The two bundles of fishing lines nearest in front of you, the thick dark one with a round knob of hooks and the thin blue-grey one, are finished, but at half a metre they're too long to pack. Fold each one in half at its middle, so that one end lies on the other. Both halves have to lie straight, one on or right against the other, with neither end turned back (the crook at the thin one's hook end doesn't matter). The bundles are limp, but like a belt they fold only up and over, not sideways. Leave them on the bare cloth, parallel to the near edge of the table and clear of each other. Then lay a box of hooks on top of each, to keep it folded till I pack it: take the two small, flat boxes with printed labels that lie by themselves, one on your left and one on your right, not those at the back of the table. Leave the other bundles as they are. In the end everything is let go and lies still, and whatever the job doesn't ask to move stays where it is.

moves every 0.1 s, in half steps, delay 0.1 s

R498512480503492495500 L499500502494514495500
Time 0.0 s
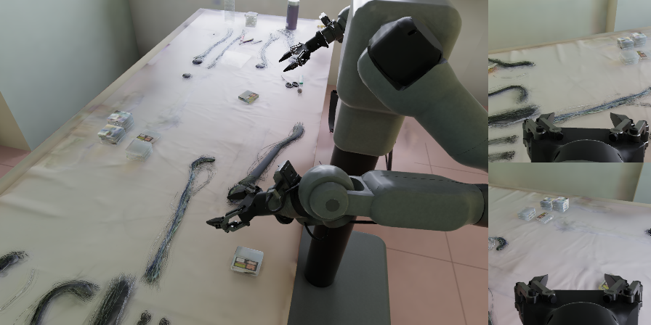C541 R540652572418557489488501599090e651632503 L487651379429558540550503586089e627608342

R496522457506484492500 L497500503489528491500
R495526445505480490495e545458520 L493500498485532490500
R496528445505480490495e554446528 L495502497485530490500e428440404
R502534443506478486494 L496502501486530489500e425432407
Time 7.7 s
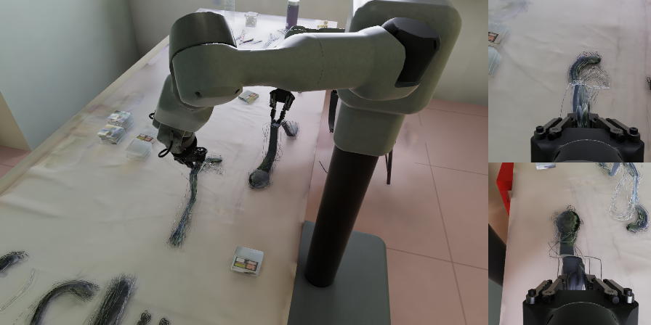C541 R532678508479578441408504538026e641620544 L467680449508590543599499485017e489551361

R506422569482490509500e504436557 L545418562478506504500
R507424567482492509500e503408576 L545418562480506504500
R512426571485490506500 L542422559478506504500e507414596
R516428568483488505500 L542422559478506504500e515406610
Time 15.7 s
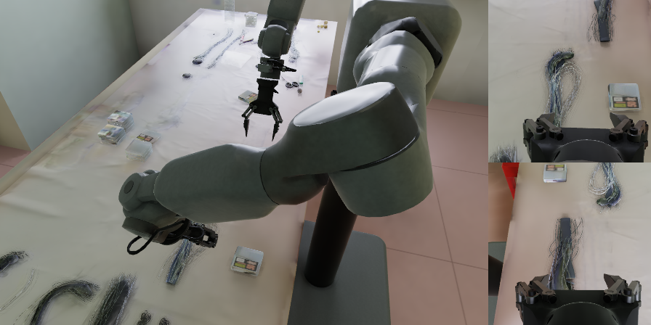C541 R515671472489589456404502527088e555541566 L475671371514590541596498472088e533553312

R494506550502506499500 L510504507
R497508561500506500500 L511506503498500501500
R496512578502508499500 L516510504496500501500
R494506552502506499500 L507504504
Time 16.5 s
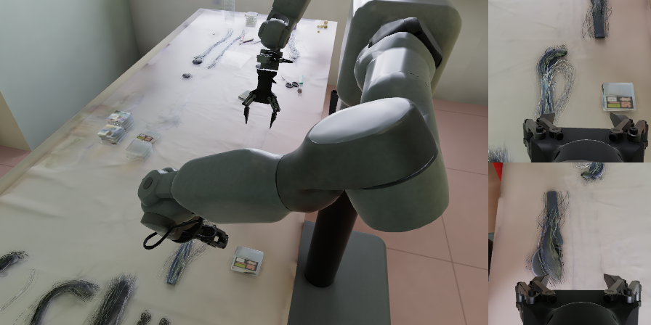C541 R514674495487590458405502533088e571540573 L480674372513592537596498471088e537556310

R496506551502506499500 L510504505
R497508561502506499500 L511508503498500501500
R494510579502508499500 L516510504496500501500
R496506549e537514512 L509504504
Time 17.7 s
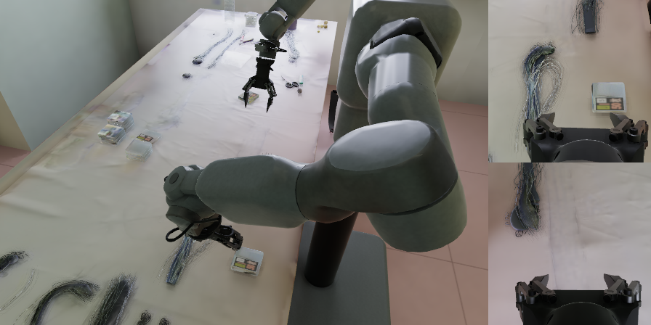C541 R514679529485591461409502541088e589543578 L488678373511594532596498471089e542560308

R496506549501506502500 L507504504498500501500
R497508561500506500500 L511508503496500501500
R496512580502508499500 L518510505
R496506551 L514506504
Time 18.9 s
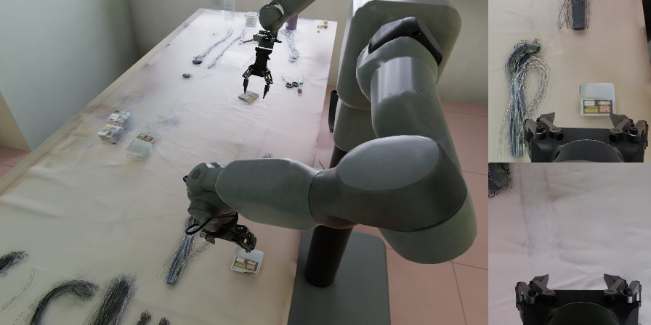C541 R513683563482592465413502549088e595549580 L496683374510596526595498470089e546564307

R499508548 L510506505
R499508561502504499500 L513508502498500501500
R500512579504508499500 L520510503496500501500
R500508550 L513508502
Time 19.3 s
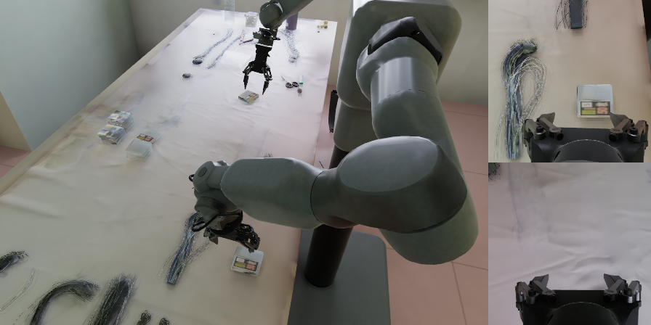C541 R513685575481592467414501552088e593550580 L498684375509597524595498470089e546564306

R500508550501504498500 L514506504
R497508561499504498500 L515508502496500501500
R498512573504506499500e479516500 L520510503
R502510549e490514501 L516508504
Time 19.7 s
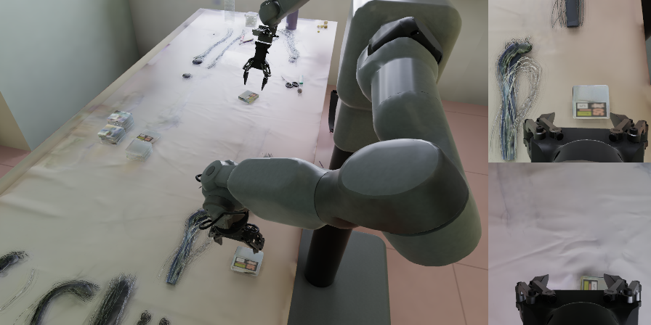C541 R513686586481593468416501554088e589551580 L500686376509597522595498470089e547565306

R500508537 L511506501
R500506537500504500500 L509506502498500501500
R501506539 L511506501e488490503
R500506529 L509504502
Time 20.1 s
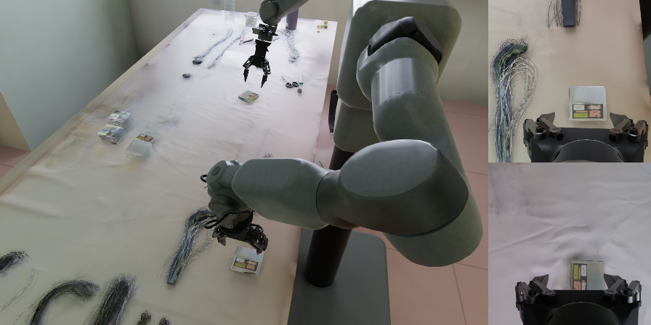C541 R513687594480593469417501556088e587553580 L502687376508597521595499470089e547565306

R498504523501502498500 L506504500e488490503
R497504520 L502502501498500501500e487488504
R496502516 L502502501e485488504
R498502513 L501500504e488488503
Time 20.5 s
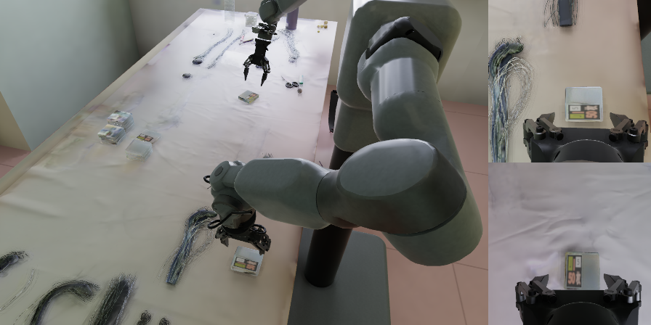C541 R513688599480593469418501557088e584555579 L504688376508598520595498470089e546565306

R497502511 L501500502
R497502511500502500500
R499502511 L502500501
R498502507
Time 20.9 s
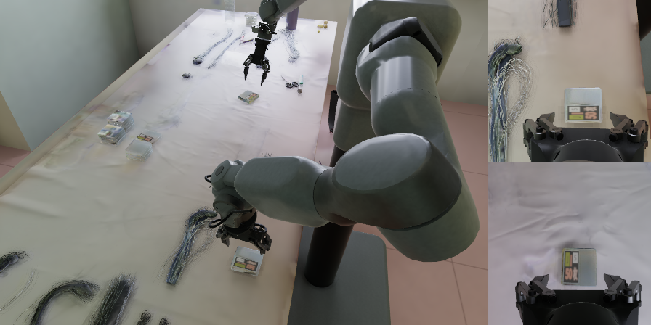C541 R513688601480593469418502557088e583555579 L504688376508598520595498470089e545563307

R497500503 Le492494502
Le488490503
Le488490503
Le488490503
Le488490503
Le488490503
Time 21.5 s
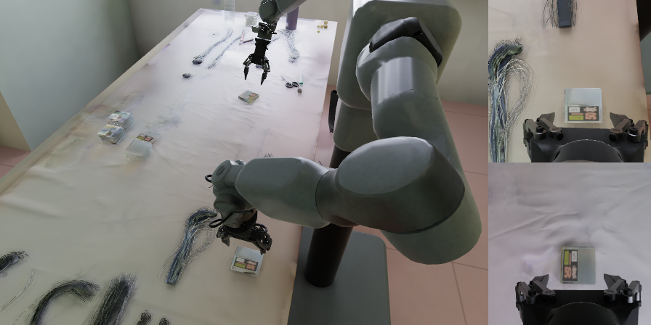C541 R513689602480593469418502558088e582556579 L504688376508598520595498470089e545563307

Le488490503
Le488490503
Le488490503
R492526494500502500500 L503528503e404430536
R484554488500504500500 L507556508e372430554
R486570481501504498500 L516572497493502498500
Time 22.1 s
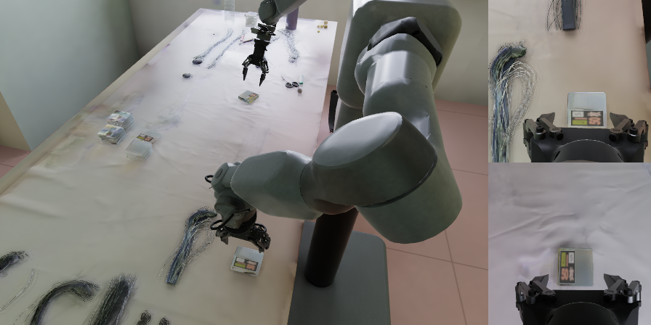C541 R511691601479593470419501559088e580557579 L503691378507597522596500471089e537558310

R486572481 L521572507
R491554482 L510552505
R496538487 L507536502
R498520494 L501522502
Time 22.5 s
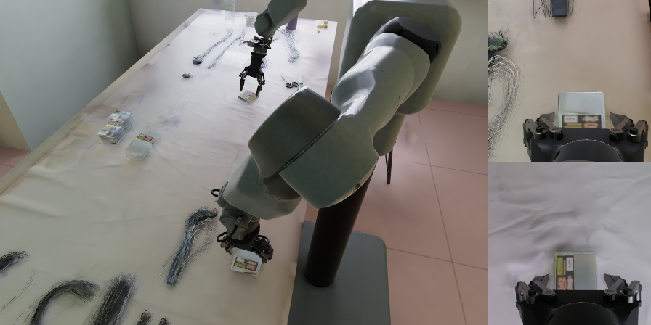C541 R508703598479593471420501560088e573563577 L506703379508598520595498470089e521557318

R499512498 L499512502
R498504501501502502465 L499506502500498500471
R498502501501502502465 L499502502500498500471
R502500499498500501475 L500502500500500500480
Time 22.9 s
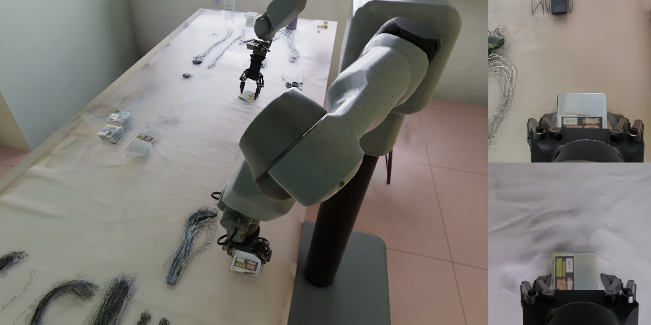C541 R508705598479593471420501560074e571565577 L506705379508598519596498471078e519558320

R502500499500500500485 L500500500500500500486
R501500502500500500485 L500500500500500500486
R502500499500500500485 L498500501500500500486
R502476499 L496476501
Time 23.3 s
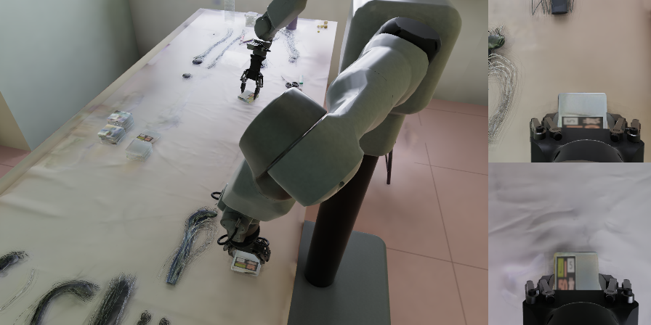C541 R508705598479593470420501560070e572564577 L506705379508598519596498471075e519558319

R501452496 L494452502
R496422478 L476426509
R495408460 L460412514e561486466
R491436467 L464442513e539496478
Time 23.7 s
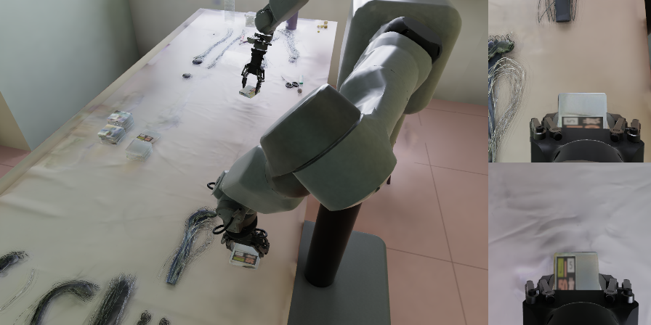C541 R509695595480594472420502561070e578558578 L504694379509598519596496471075e525555316

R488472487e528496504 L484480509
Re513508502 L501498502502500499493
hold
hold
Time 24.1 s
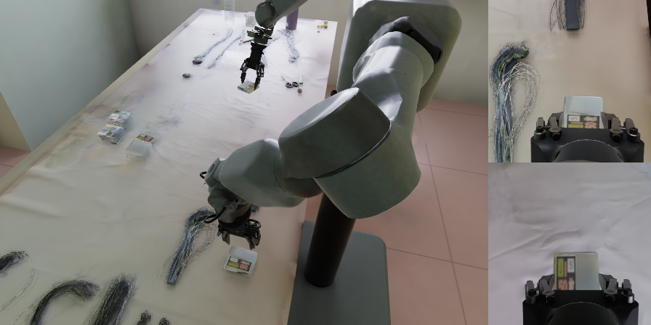C541 R508689592479593471420501561070e584555579 L501690381508598520596498471061e530555313

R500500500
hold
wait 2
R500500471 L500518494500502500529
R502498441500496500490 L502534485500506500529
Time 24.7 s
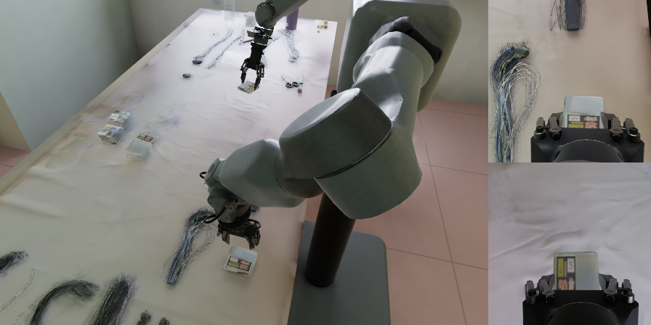C541 R508690592479593471421501561070e584555579 L501690380508598520596498470065e529555313

R501496418498492501490 L505542480498506501520
R500496450 L502526487498504501505
R500496450 L503524497
R502498441500498500490 L500530506
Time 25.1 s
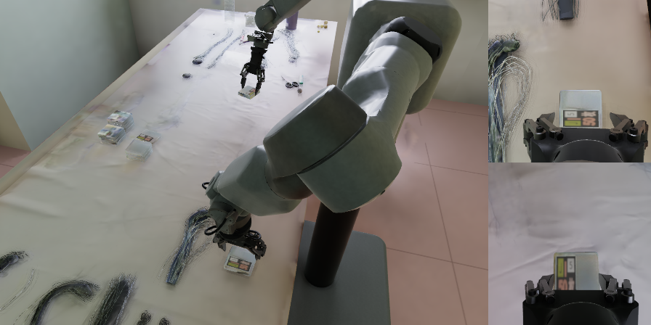C541 R508690580480593470419501558070e587553580 L501696378509598519594498467088e525555316

R502496420498494501490 L504536507
R500496448 L503522503
R500496448499496502490e515504502 L502516501
R501498439501496502490e515506502 L499516504
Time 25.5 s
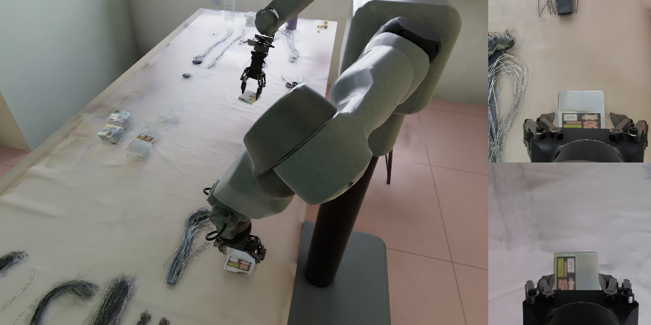C541 R508689568481593470417501556070e589552580 L502702378509598519594498467088e520557319

R500496421498494501490 L502518506
R498494449 L501510504
R498494449498496501490 L501506504
R499496438500496500490 L501504504
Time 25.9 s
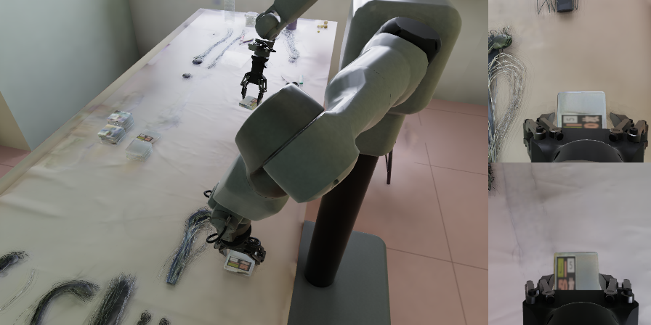C541 R509689557481593469416501554070e590552580 L502704379509598519594498467088e517558321

R499496419498494501490 L501506504
R499496446 L501504502
R501498448500494500490 L501502502502500499472
R501498437 L501500502502500499472
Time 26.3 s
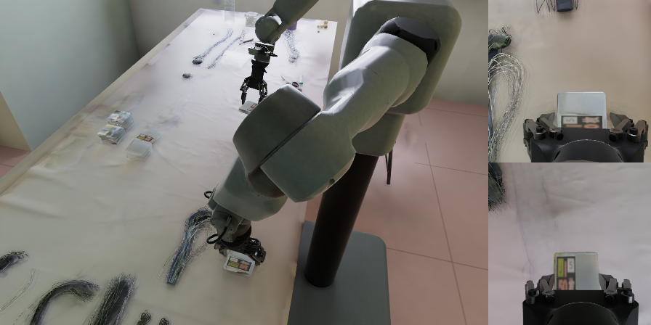C541 R509689546482593469415501552070e589552580 L502705379509598519594498467085e517558321

R503496418498494501490e485506498 L500500500500500500480
R503498447e494508500 L500500500500500500486
R504500449498494501490 L500500500500500500486
R501500437 L500500500500500500486
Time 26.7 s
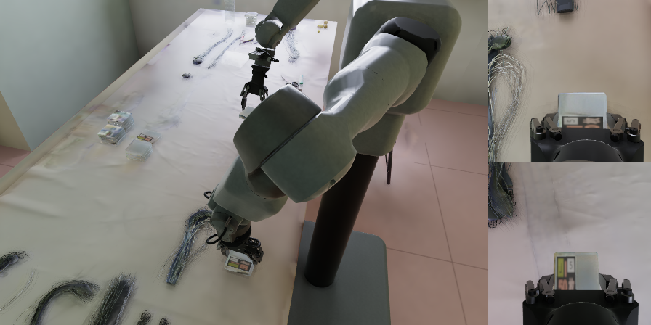C541 R509688534482593468413500550070e586552579 L502705379509598520594498467075e517558321

R503496418499494498490
R503498447499494498490
R501498448498494501490 L498484501
R502500437500496500490 L496468501
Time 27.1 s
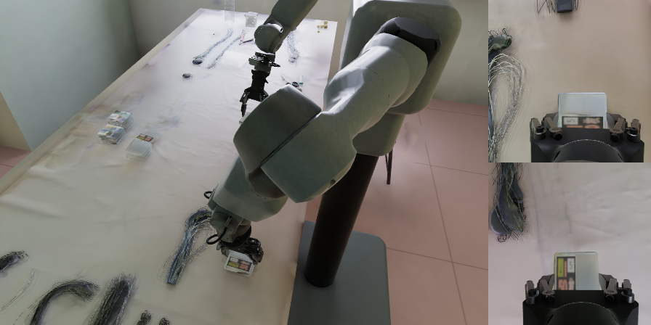C541 R509688523483593468412501547070e581552578 L502704379509598519594498467075e517558321

R507498423499494498490 L495464506
R505498444498494499490 L497474505
R502498456498494501490 L493474506
R501500462 L487470506
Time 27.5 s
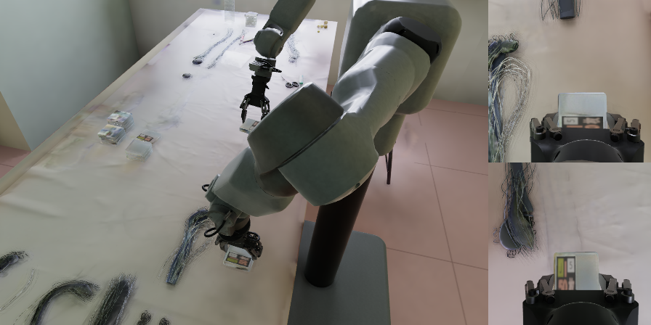C541 R509688511485593467411501545070e575553577 L501699379509598519594498467075e522556318

R505498459 L483470507
R503500468 L487476506
R502498472500496500490e472490489 L491482505
R502500479e471488487 L493486504
